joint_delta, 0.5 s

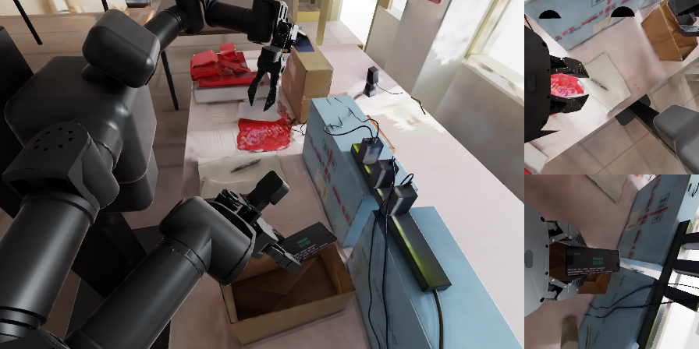R joints -94 -99 96 -148 -114 44 -46, 363 -288 180, 57 6 -82, 32 -94 15, 71. L joints -115 59 -109 -100 30 8 -97, 380 233 262, -32 -18 -93, -80 57 16, 43. Camera 242 -593 788, 12 68 -72, 98 -17 0

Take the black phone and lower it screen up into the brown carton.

R529378432503379495513459 L500500500500500500500501
